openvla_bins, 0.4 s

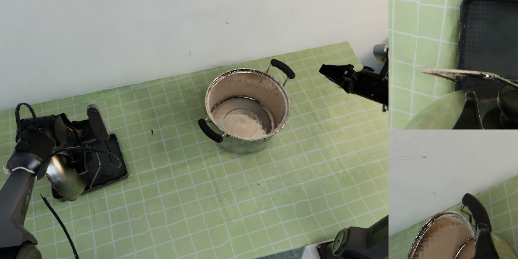R 342 -146 790, -67 -43 60, 62 13 78, 41. L -279 45 773, -4 19 98, 40 90 -16, 53. Camera 831, 0 -45 -89

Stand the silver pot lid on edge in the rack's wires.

128 128 128 128 128 128 106 128 127 127 128 128 128 137
